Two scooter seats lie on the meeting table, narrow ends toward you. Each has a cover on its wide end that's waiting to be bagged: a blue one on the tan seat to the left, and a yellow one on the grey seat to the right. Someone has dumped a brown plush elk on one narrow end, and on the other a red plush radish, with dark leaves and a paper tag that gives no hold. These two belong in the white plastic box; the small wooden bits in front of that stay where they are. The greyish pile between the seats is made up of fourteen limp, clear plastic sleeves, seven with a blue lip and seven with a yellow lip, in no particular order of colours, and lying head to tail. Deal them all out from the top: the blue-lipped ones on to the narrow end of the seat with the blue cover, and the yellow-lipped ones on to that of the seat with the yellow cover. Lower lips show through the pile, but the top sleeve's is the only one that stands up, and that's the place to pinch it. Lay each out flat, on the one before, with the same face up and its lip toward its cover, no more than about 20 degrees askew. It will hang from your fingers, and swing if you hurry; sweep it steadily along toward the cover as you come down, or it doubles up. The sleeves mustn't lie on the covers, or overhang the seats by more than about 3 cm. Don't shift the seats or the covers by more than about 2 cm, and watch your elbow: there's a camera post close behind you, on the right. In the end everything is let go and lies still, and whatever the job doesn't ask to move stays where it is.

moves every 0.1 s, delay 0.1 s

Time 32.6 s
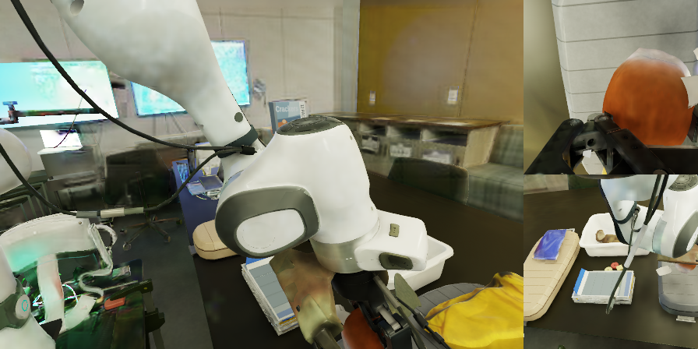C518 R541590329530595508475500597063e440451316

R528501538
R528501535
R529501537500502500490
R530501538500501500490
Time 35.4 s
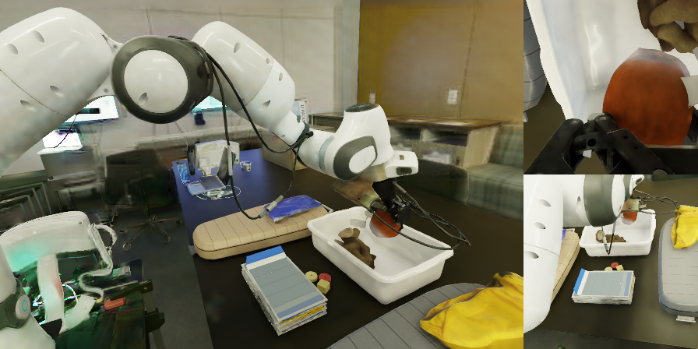C518 R584590412533593519465493593063e462491353

R518547508497502496490
R516549504497502496490
R514546503497502496490
R513542502497501495490
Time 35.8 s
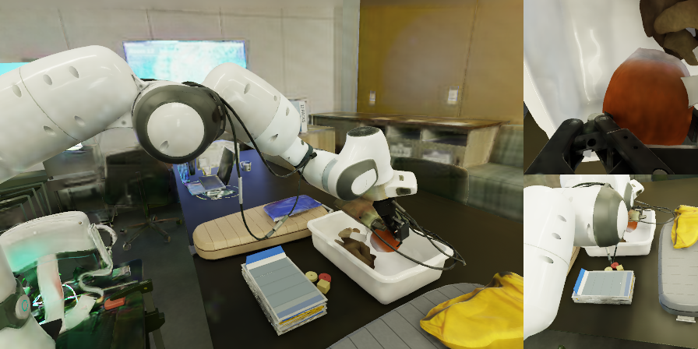C518 R586604414532593519465493593063e464505355

R512532503497501495490
R512526503498501495490
R512521503498501495490
R511519503498501495490
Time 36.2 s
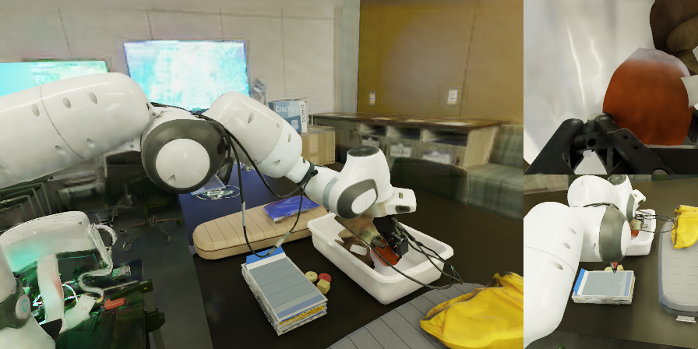C518 R587615414532593518466493594063e465515356

R509517503497500495490
R508515503497500496490
R507513503497500496490
R506512502497500496490
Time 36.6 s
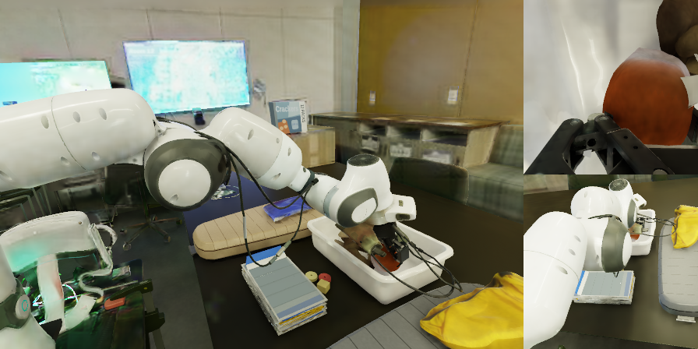C518 R588619415534592519466493594063e464522356

R505512502496500497490
R504512501496500497490
R504509501496500497490
R504507501496500497490
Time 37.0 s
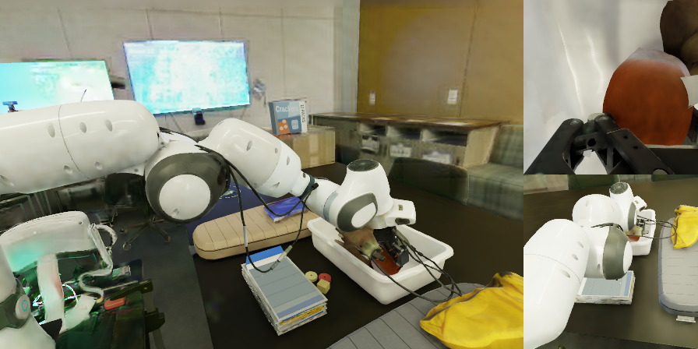C518 R588622415534592519466493594063e463527356

R504504501496500497490
R504502501496500497490
R503502501496499497490
R502502500496499498490
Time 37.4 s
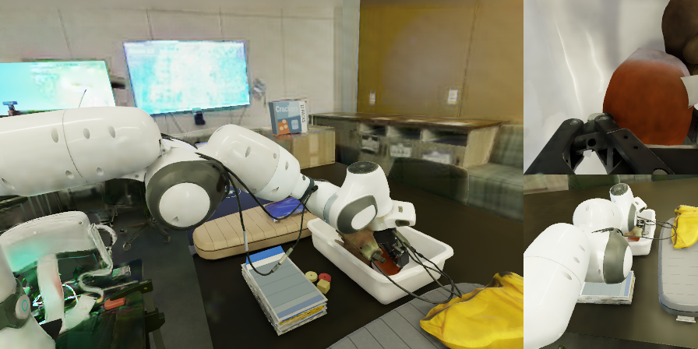C518 R589623415535592519466493594063e463530357

R502502500497500498490
R502501500
hold
hold
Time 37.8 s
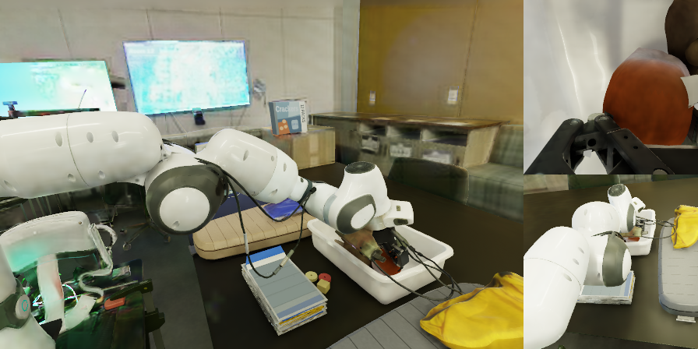C518 R589624415536592517465497594063e462532357

hold
hold
hold
hold
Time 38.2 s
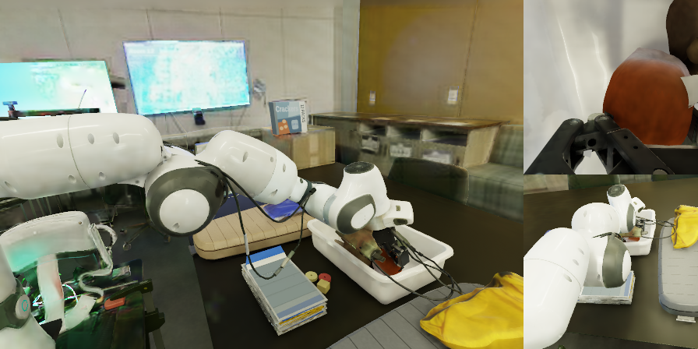C518 R589624415537592516466497594063e462533357

hold
R499499499500500501519
R499499499500500501519
R497488498500500500519
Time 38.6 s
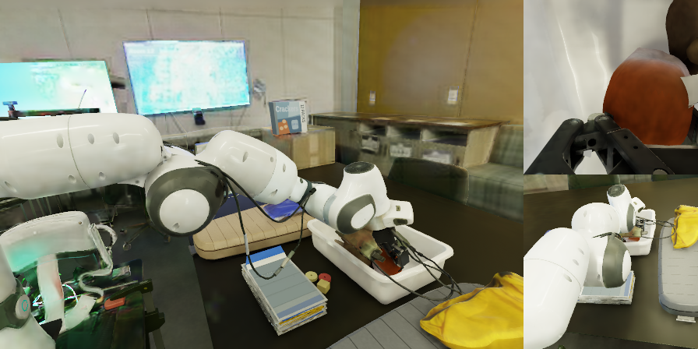C518 R589624415537592516466497594066e462532357

R494476497500500500513
R489456495
R483441492
R473431489498499505500
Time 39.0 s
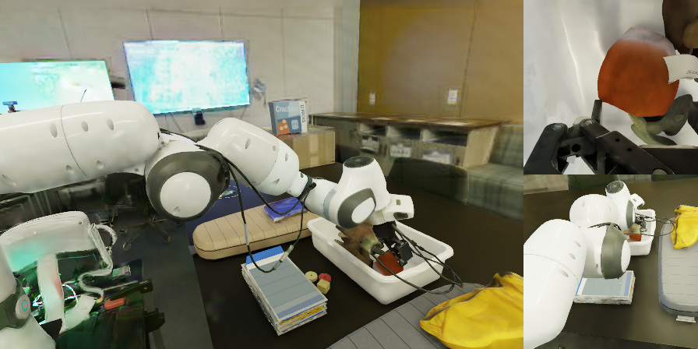C518 R590617416538591516466497594082e463524357

R463427486497498508500
R451439488496498509464
R440453490496498510464
R432472495496498509466
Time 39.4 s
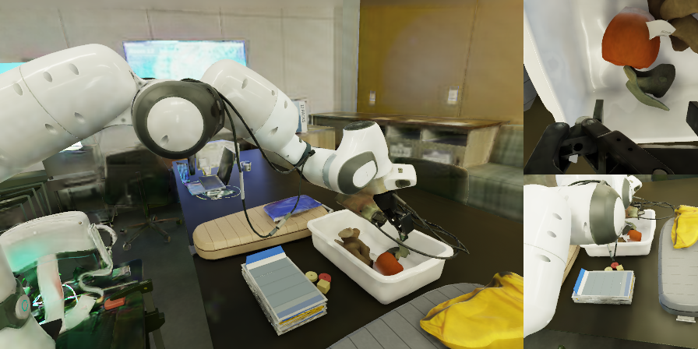C518 R587597414535592515466498594074e463500356

R428486498497498509476
R428497500497498508487
R430502502497498507500
R433503503498498506500
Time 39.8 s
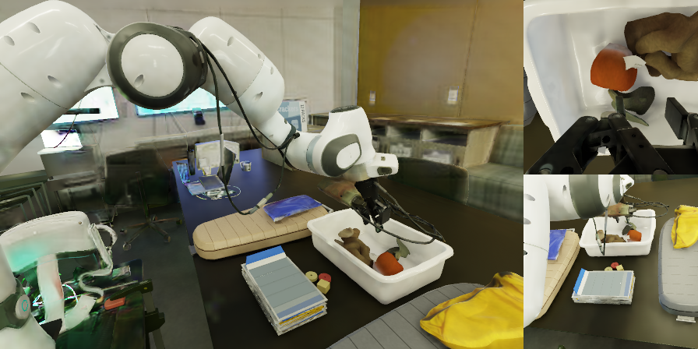C518 R572593415528595512465499594045e458484356

R436503505498498505500
R438503505499498504500
R439503505499497504500
R440502505499497503500
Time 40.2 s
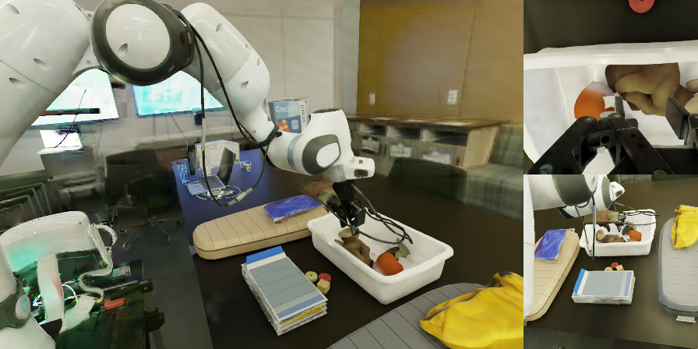C518 R556595417521597509464499593045e454476357

R441502505499498503500
R441501506499498503500
R442501506499498503500
R442501505499498503500
